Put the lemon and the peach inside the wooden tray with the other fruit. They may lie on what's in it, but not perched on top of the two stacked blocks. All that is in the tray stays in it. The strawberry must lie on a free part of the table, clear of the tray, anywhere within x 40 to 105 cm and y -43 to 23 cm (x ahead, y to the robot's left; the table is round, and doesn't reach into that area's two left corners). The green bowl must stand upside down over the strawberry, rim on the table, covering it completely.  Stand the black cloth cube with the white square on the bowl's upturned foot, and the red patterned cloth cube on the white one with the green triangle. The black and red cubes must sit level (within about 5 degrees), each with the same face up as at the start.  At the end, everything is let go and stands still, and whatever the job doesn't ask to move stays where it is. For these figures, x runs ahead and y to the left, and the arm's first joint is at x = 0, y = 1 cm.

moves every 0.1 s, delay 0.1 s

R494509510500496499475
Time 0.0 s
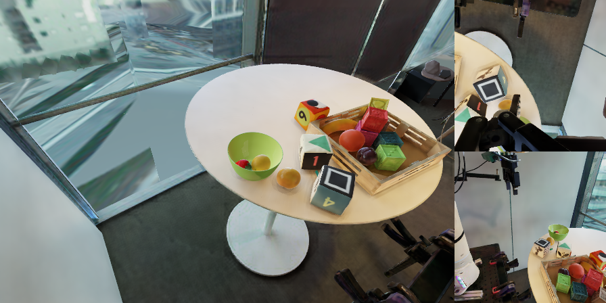C546 R569539284488599500427491432088e670475207

R487517520500493498475
R481525530500489497479
R477530537500488495489
R476531540499487495500
R475529541499486495500
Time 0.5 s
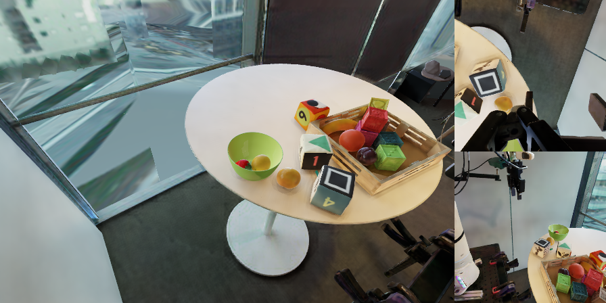C546 R565544289489599500432493427063e666471211

R474526542499486495500
R473525543500486495500
R473525543500486495500
R472526544500486495500
R473526544500486495500
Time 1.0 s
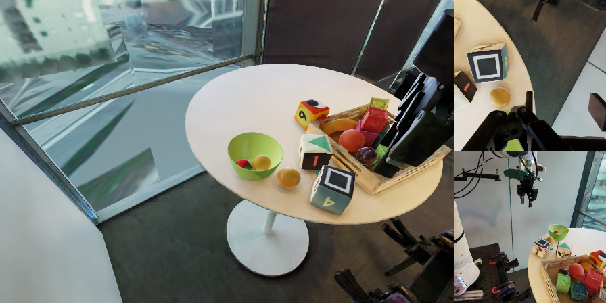C546 R557557302496600497446496416063e650462228

R473526544500486496500
R473527545500486496500
R473527545500486496500
R473527546501486495500
R473527546501486495500
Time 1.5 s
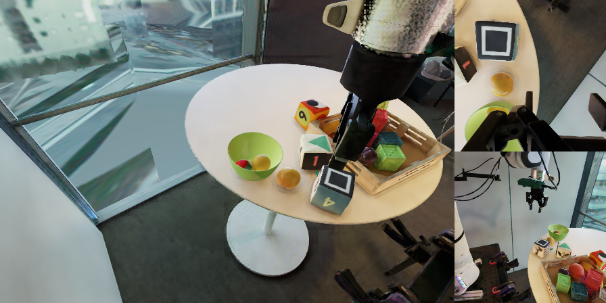C546 R549568314502600497460497408063e634459243

R472527546501486496500
R472527546500486496500
R473528547500486496500
R473528547501486496500
R473528548501486496500
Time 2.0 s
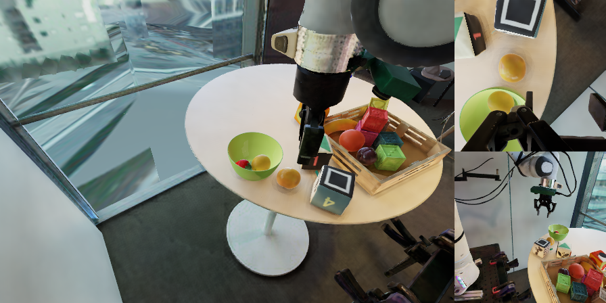C546 R540578326508600497476499403063e620463258

R473528547501486496500
R473528547501487496500
R473528546501487496500
R475525544501488497500
R478522539500489497500
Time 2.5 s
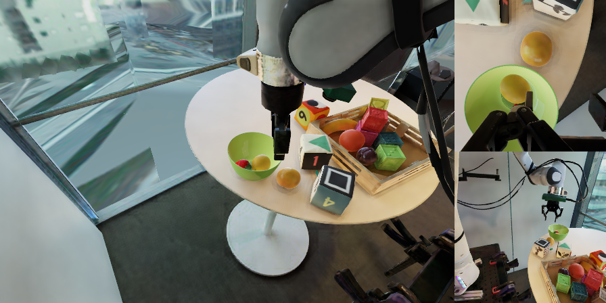C546 R532589339513599499491500400063e607470271

R482517534500490497500
R487511528500492497500
R491507524500494497500
R493504521500495497500
R495502519501495497500
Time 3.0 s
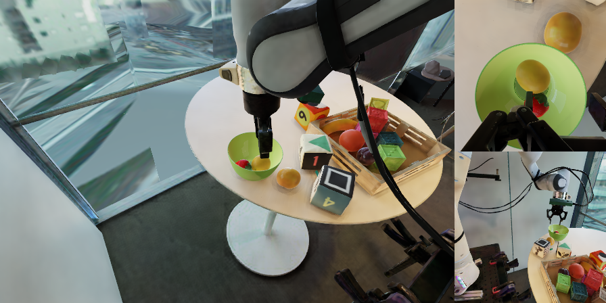C546 R526597347515599500501499400063e600478279

R496502517501496497500
R497502516500496497500
R497502515500496498500
R496502515500496498500
R498501514500496498500
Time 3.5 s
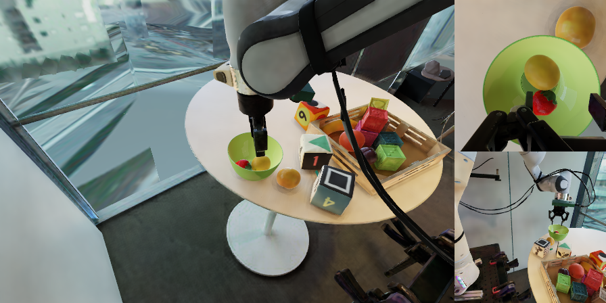C546 R524599350516599500504500400063e598481281

R500500512501497498500
R501498510501498498500
R502497509
R502496508
R502496508
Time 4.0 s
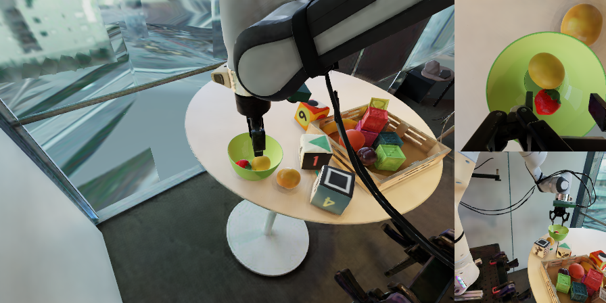C546 R523600352516599501506500400063e597482282

R501496506
R501498504
R500500502
hold
hold
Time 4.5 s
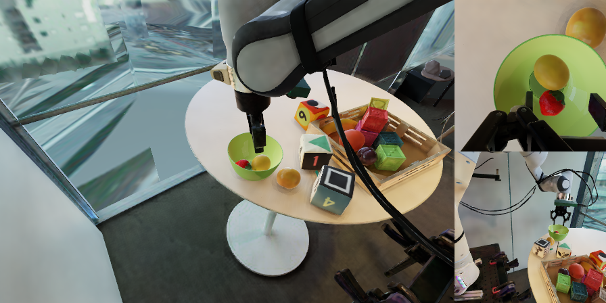C546 R523599353517598502507500400063e596482283

hold
hold
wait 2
R499501500500504498507
R499503501499507495507
R496506502500513492500
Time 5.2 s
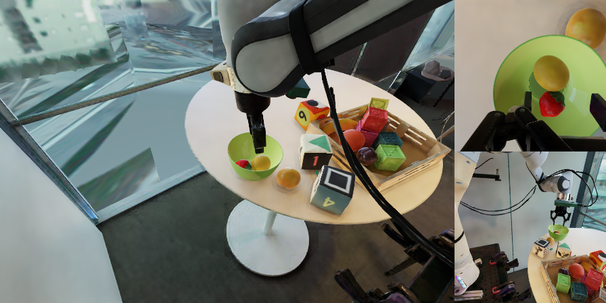C546 R524599353519598501506500400068e596483283

R493509504500517490500
R491511504501516490500
R490511505502514491500
R491508504502510494500
R493505503502507496500
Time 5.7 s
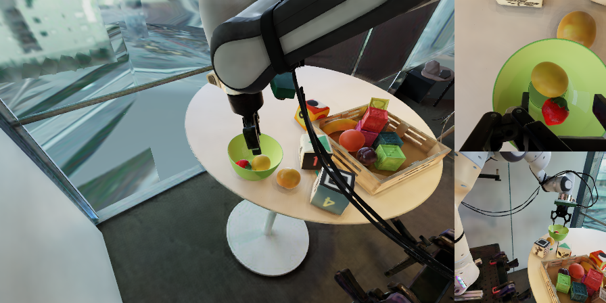C546 R523601354528596495491498400070e591490286

R498512502502505498500
R503521500502504498500
R507531499502503499500
R508538498503503499500
R509542498503502500500
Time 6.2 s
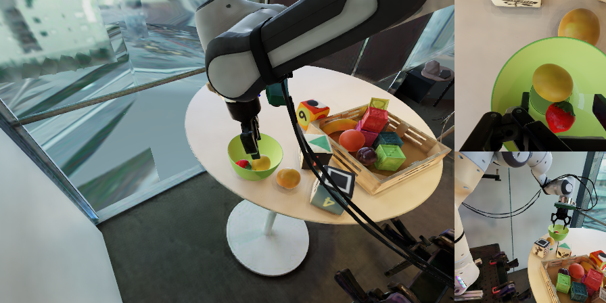C546 R524607354531595494488497401070e588494288

R510542497503502501500
R509536497503502501500
R508530498503502502500
R504519498503502502493
R502510499503502502493
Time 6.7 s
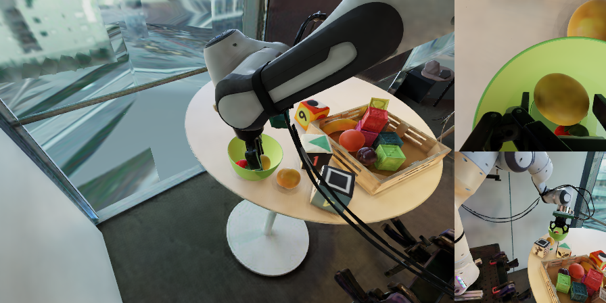C546 R528621354532594494488497401069e587498290

R500504499503502502500
R499501500503502502500
R499501499503502502500
R500501499503502502500
R501501498503502501500
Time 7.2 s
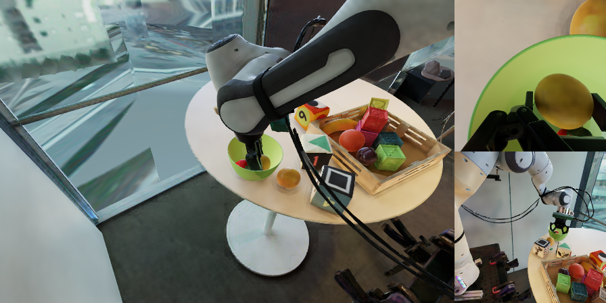C546 R528622354532595494488498401063e587498290

R502499498
R502497498
R501496498
R501496498
R500498499
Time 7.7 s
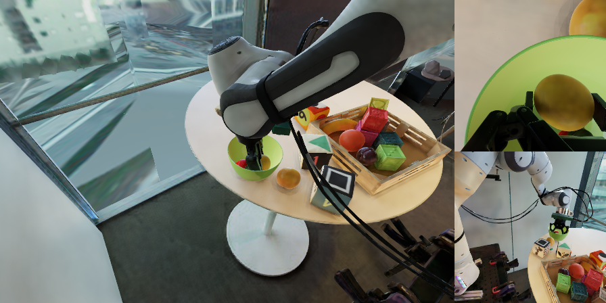C546 R528623354531595496486500401063e587497290

R500500499500500500460
R500501500500500500460
R500502500500500500460
R500502500500500500460
R500502500500500500460
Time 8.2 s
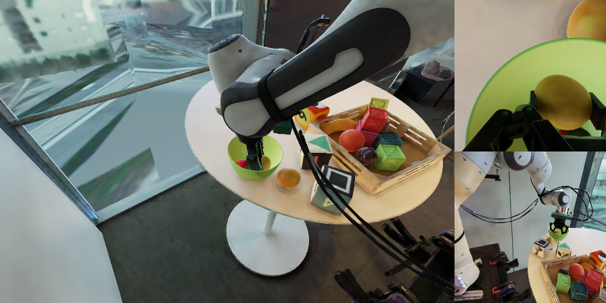C546 R528622354531595496486500401055e587496289

R500502500500500500460
R500502500
R500502500
R500502500
R500502500
R495488501
R490473502
R485455502
R480439503
R478429502
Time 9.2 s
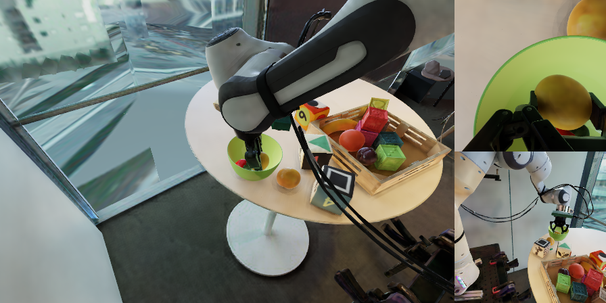C546 R526617354530595497487501401055e587495288

R478427501
R484447499497501499490
R490468497496500499490
R494486496496500499490
R496495495495500499490
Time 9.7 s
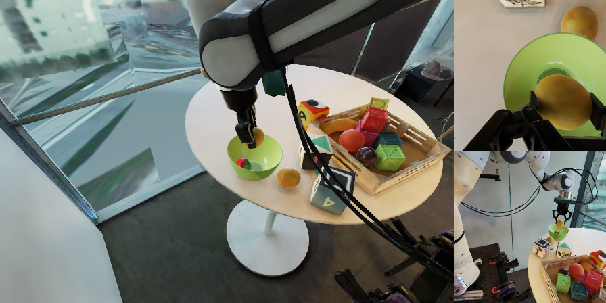C546 R521598356530595500486504401055e589491285

R496496495495500500490
R496496496495500500490
R495497497496500500490
R496498500497500500490
R497499501
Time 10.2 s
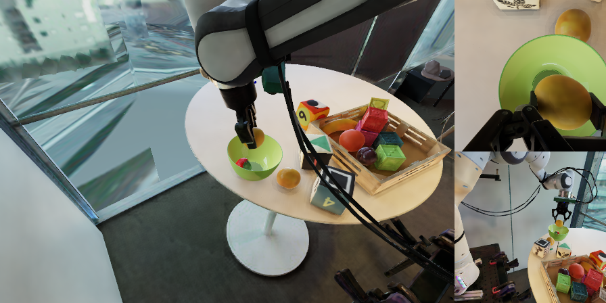C546 R521597354531595497486502401055e588491285

R498500502
hold
hold
hold
hold
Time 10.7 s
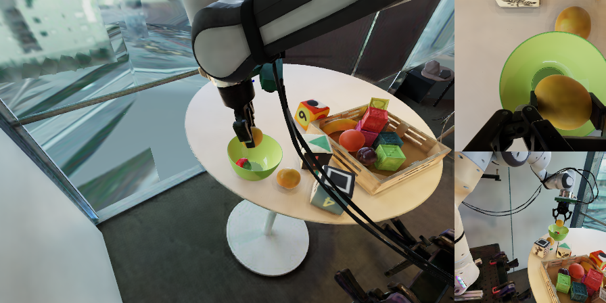C546 R520597355531595495486500401055e588493286

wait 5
R506486500500500501490
R510472501
R524468503501500502490
R536469505
R547475504500499503490
R554485503
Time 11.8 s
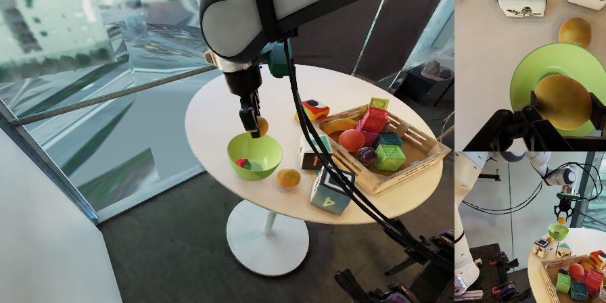C546 R524589358530595496486500401055e592489286

R556492503501499503490
R555497502502499503490
R540500499502499503490
R540500499502499503490
R541500500502499504490
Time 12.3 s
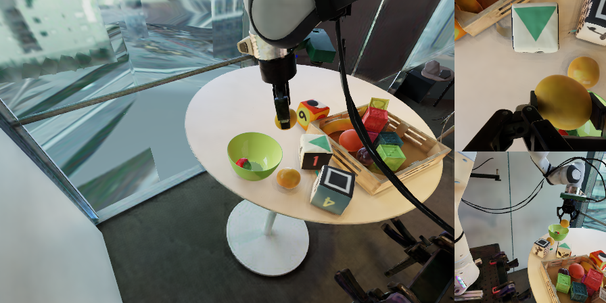C546 R542586361529595494485499401055e601480283

R547500503502499504490
R538499502502499504490
R539498502502499504490
R540498502503499504490
R545499502503499504490
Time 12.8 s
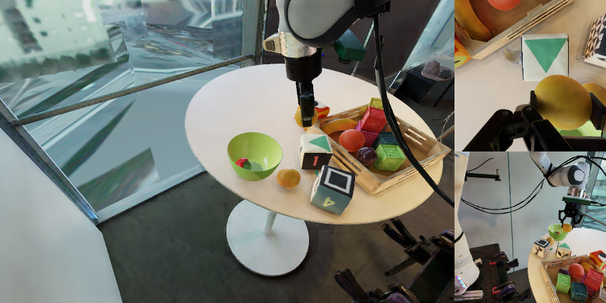C546 R556587364528596494485498401055e607475281

R536499501503499503490
R538499501502499503490
R540499502503498503490
R546499504503498504490
R537499503503499503490
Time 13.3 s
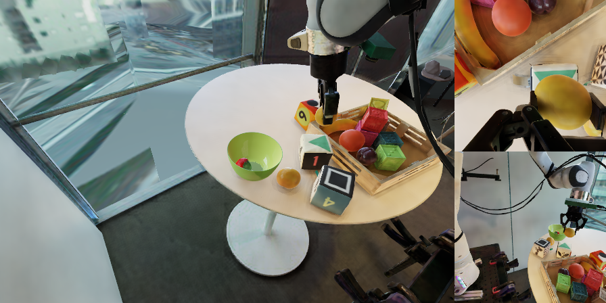C546 R569587366526596494485498401055e613471279

R539498503503499503490
R540498503503498503490
R545499504503498503490
R535499502503498503490
R537499503503498503490
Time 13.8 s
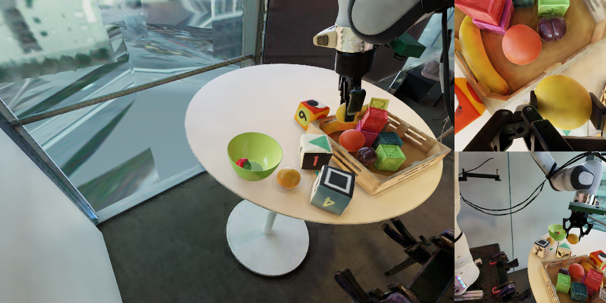C546 R582587369524597494485497401055e618469277

R539499504504498503490
R545499505504498503490
R536498503503499503490
R537498503503499503490
R538498503503498503490
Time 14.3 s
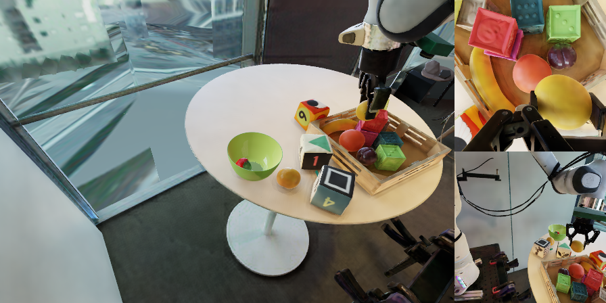C546 R598587372522597494485497401055e623467276

R543499505504498503490
R534499503504498503490
R536499503503499503490
R537499503503498503490
R542499505503498503490
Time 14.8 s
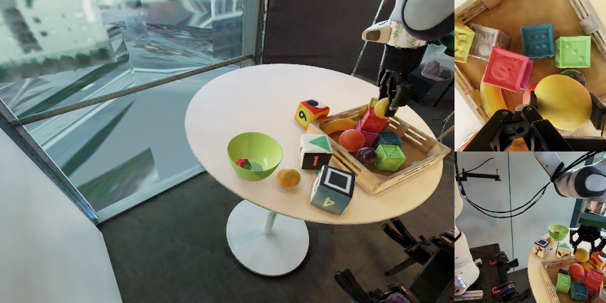C546 R612587375521598494485497401055e627466276

R532499503504499503490
R534499503504499503490
R535500503503499503490
R541500504503498503490
R531500503503499503490
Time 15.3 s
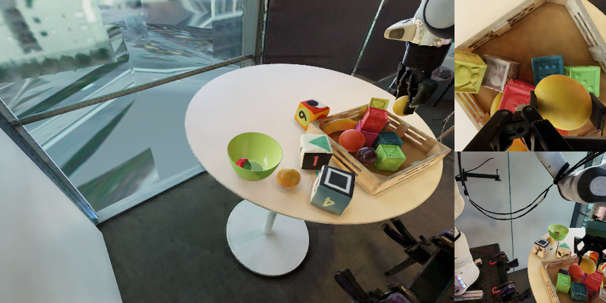C546 R626587377519598495485498401055e630466276

R531507504503499503490
R531515505503499503490
R535521506503499503490
R531533506503499503490
R525543506503499502490
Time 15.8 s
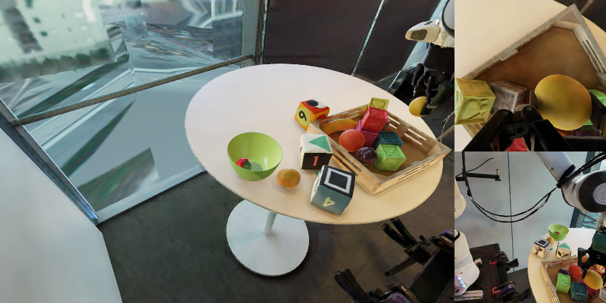C546 R639589379517598495485498401055e632467278

R518550505503499502490
R510552504503499501490
R505549504
R502543503
R501535503
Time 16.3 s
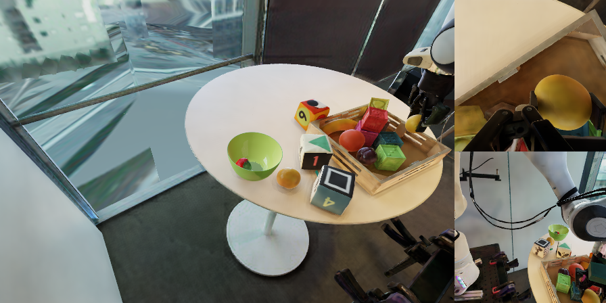C546 R645606380516599496485498401055e632471286

R501525503
R500520503
R500516503503499501490
R500514503503499501490
R500514503
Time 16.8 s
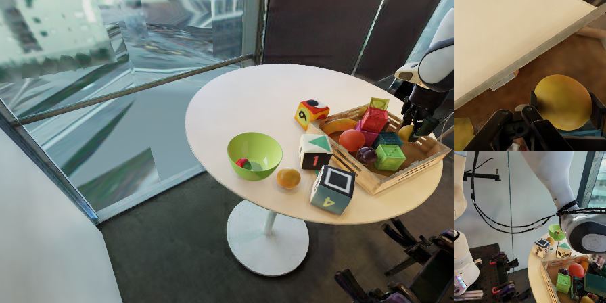C546 R645614380517599495485498401055e630475291

R500513503
R500513503
R500513503
R500511503
R500508503
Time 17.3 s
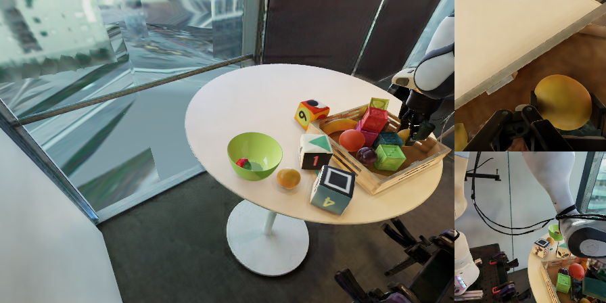C546 R645618380517599496486498401055e630476294

R500505504
R500503504
R500502504
R500502502
R500502500
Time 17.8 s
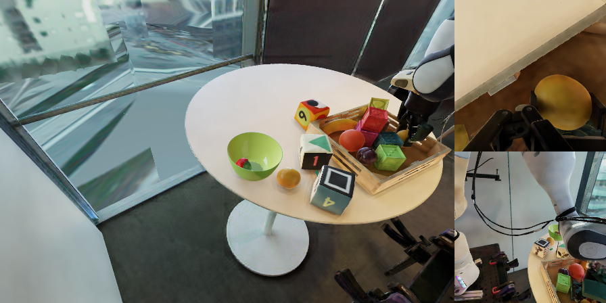C546 R645620381516599497486500401055e630477295

R499502498
R499501498
hold
hold
hold
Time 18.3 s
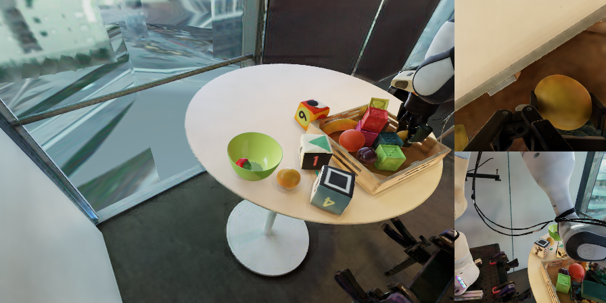C546 R645620381516599498486500401055e630477295

hold
R500499500500500500514
R500499500500500500511
R500499500500500500511
R500499500500500500505
hold
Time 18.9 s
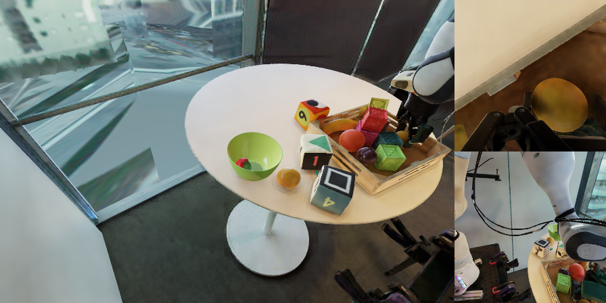C546 R645620381516599498486500401066e630477295

hold
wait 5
R500484500
R500468500
R497447498
R495431493
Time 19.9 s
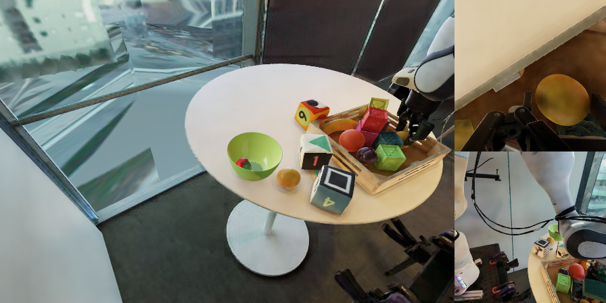C546 R645618382515599499486501401066e630477294

R481429485498499502515
R468433478498499503515
R457455473498498503511
R452475469498499504500
R452490468498500504500
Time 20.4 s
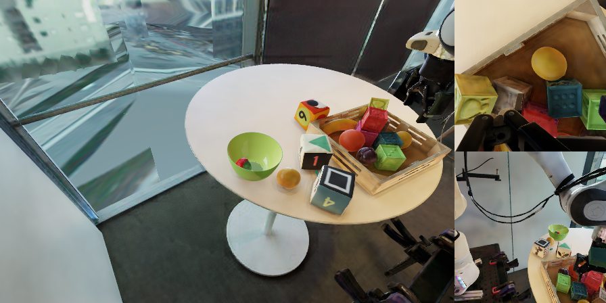C546 R636594380511599501489502401081e633467278

R467498475498502503500
R468500477498502503500
R466500478498502503500
R460499477499502504500
R468499481499502502500
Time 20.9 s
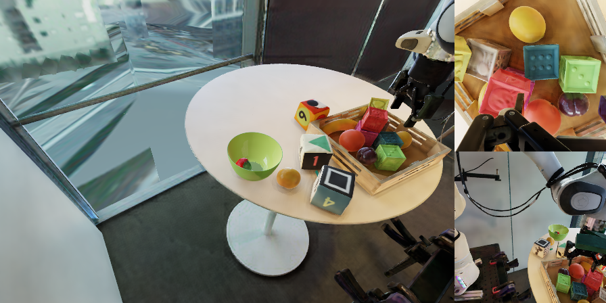C546 R621593372505600500491500400080e632464272

R466498481500503503500
R464499481501503503500
R459499479501502504500
R468499483501502503500
R466499483501502503500
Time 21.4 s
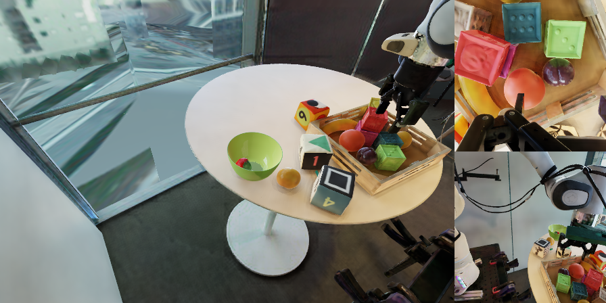C546 R608593366500600499492499400080e631463269

R464499483501503504500
R459499480501503504500
R468500484501502503500
R466499483501502503500
R464499483501502504500
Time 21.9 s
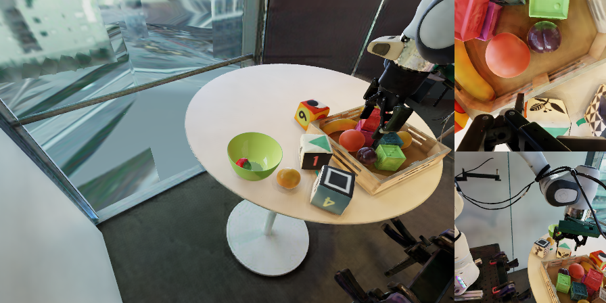C546 R594593360495600500493499400080e629463266

R459499481501502504500
R468500484500503503500
R467500483500503503500
R464500483501502503500
R459500481501502504500
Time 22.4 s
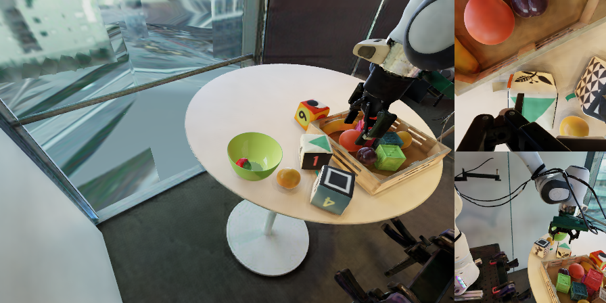C546 R581593355490599500494499400080e628462264

R467499484501502503500
R466500483500502503500
R465500483500502504500
R459500481500502505500
R468501484500502503500
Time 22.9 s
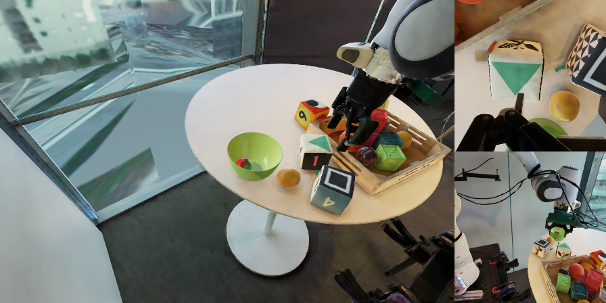C546 R568592349484599500496499400080e626462263

R468505484500502503500
R469509486500503503500
R469511486500503504500
R471513488500502503500
R477513491
